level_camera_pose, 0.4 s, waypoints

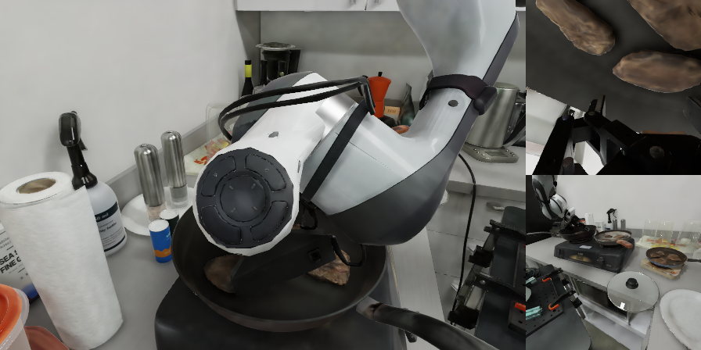R -14 313 444, 0 60 80, -91 33 -24, 87. Camera 481, 0 48 88, 100 -1 0
R497578361500560580409533476087

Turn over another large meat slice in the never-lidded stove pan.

R496578362500559581409533476088
